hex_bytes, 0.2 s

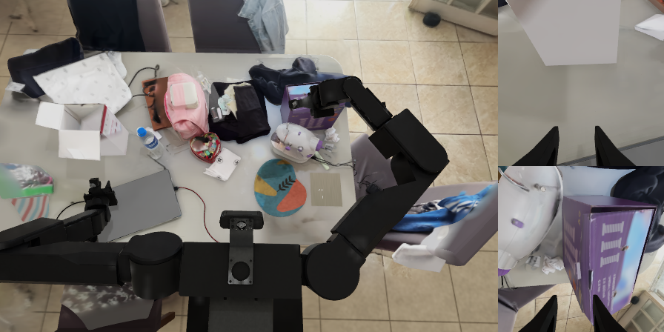R 225 880 512, -3 95 30, -14 -30 94, 30. L -558 1093 300, -22 50 84, 97 18 15, 28. Camera 1172, 0 95 32, 100 0 0

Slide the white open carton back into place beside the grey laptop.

800800800800800800B338647AD78383C8639B65D4
